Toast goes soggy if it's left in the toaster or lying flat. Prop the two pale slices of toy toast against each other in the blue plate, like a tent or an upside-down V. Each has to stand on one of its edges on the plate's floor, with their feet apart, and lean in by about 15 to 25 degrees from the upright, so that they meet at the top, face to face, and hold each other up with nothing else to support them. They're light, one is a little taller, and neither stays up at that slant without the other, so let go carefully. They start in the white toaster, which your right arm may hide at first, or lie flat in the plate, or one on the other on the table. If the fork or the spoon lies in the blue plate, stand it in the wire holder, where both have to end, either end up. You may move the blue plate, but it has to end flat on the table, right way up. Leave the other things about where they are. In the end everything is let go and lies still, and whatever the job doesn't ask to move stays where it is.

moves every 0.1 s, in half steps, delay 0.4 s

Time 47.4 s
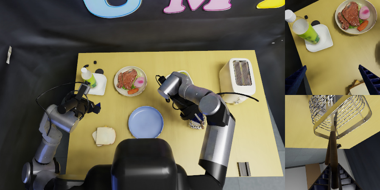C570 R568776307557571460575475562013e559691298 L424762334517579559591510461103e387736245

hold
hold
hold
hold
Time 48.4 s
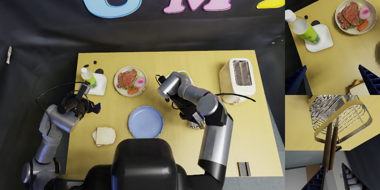C570 R568778308557572460575475561030e557692298 L424762334517579559591510461103e387736245

R460466510505490507510
R441512512510478516510
R460520505507482512506
R461522503506486510511
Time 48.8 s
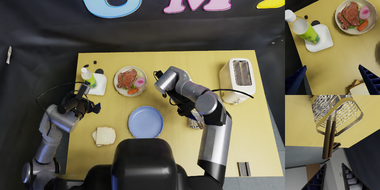C570 R564768311557572460575475561030e555689299 L424762334517579559591510461103e387736245

R451534505510482511510
R443538504509480513506
R444536502508480515510
R440536500507480517510
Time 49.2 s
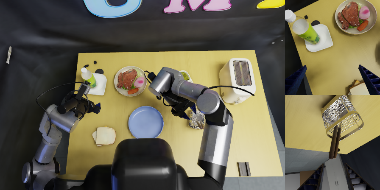C570 R555768313555578470570477567042e555685299 L424762334517579559591510461103e387736245

R445534498506482516506
R444532497506482516510
R438534495507482517510
R439532493506482516506
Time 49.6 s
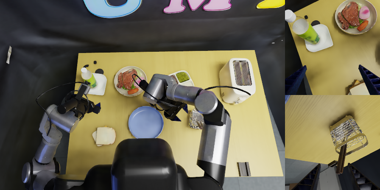C570 R544776314550585483563478575055e553685299 L424762334517579559591510461103e387736245

R441530489505482518510
R437530488504482520509
R440528487503482517505
R438526486505482518509e498526499
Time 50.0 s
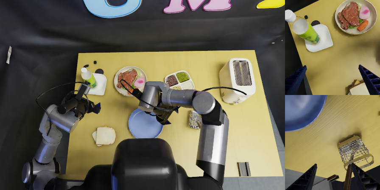C570 R532783314541591494555481581067e551687299 L424762334517579559591510461103e387736245

R433526481504482520509e501528498
R437526479502484519506
R438522481502484519510
R434522480501484521509
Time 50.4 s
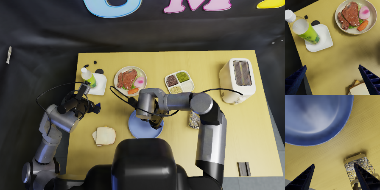C570 R520789313529596502547484587077e549689300 L424762334517579559591510461103e387736245

R437520479501484521505
R437520479501484521507
R433518479501484521507
R437516479500484518500
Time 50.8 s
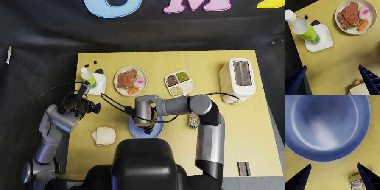C570 R507793309514599507538488592090e549693299 L424762334517579559591510461103e387736245

R436514481499484520500e498534495
R432514481500484522500e503538493
R437512479499486521500
R438510477499486520500
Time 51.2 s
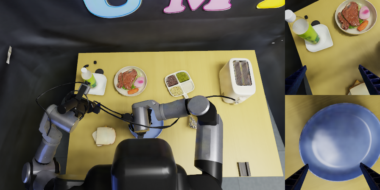C570 R493797306499600509529491595098e548697299 L424762334517579559591510461103e387736245

R433508479499486520500
R428508474499486520500
R460506487501492512500
R460504485498490514500
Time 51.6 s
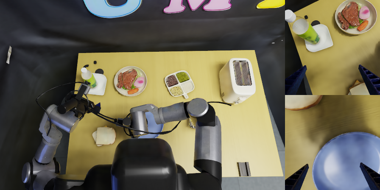C570 R480800303483598509520494598098e548702298 L424762334517579559591510461103e387736245

R450504485497486521500
R454504485498488519500e510532489
R464502487499492515500e507528490
R468502487498494513500
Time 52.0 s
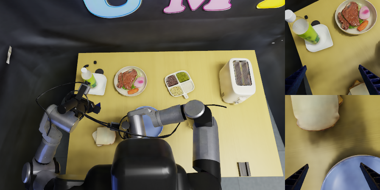C570 R468801299470595507512496599098e546706297 L424762334517579559591510461103e387736245

R471502491499494511500
R477502493498496508500
R483500494499496506500
R487500494500496504500
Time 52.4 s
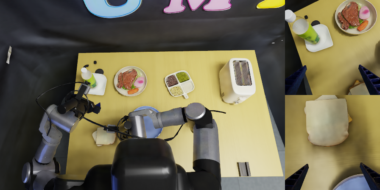C570 R460801296458591503504499600098e547711295 L424762334517579559591510461103e387736245

R487502494500496504500
R487502496500496504500
R487502496498498504500
R489502495498498504500
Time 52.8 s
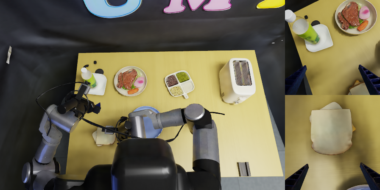C570 R456801295453588501501499600098e546712295 L424762334517579559591510461103e387736245

R493500497
hold
hold
hold
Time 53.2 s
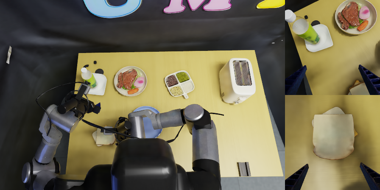C570 R453802294451587500499499600098e546713295 L424762334517579559591510461103e387736245

R494506499500500500493
R490514502500502500493
R489518504500502500507
R491518505500502500510
R487526500500500500507 Le486488498
R481534498 Le484486497
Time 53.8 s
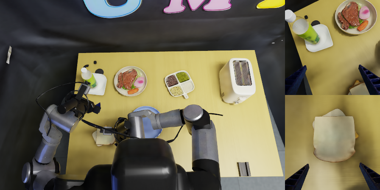C570 R452802294450587500498500600096e545714294 L424762334517579559591510461103e387736245

R483534498
R485530499
R492522498
R497514496
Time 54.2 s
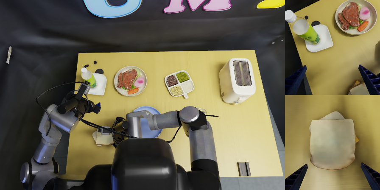C570 R449805294449586500500500600102e542716293 L424761335517578560592510461103e386735245

R503508499501500498484
R504506497501500498484
R504504497501500498490
R504504497499498497493
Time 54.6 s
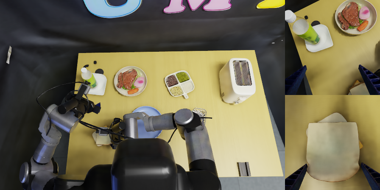C570 R445810294449586500499499600102e537719291 L424761335517579560591510461103e386734245

R504504497498498499494
R503504499500500500494
R503504499
hold
